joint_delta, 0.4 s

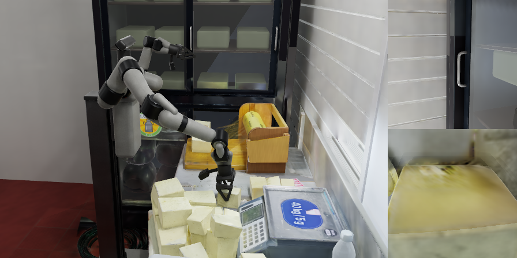R joints -54 43 -62 -64 -79 -54 -23, 479 -300 49, 14 -1 -99, 8 100 0, 89. L joints 27 55 119 -127 -11 -86 -72, 245 435 494, 90 33 -29, -35 94 -1, 89. Camera 498 -1750 857, -10 93 -34, 99 11 0

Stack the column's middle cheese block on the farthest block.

R503498502502496507504483 L498499498503498495501499
